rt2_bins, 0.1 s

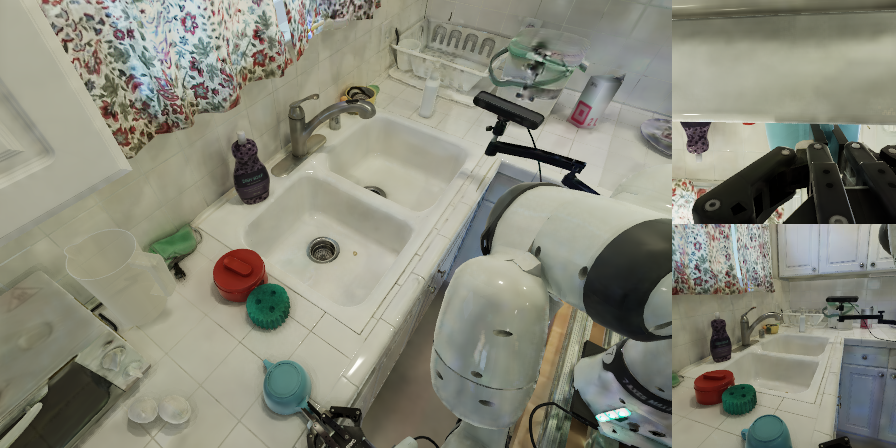R 478 369 19, 97 -16 -20, 16 99 0, 9. Camera 344 476 766, 36 -54 -76, -83 -56 0

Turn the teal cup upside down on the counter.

0 128 128 128 128 128 128 245
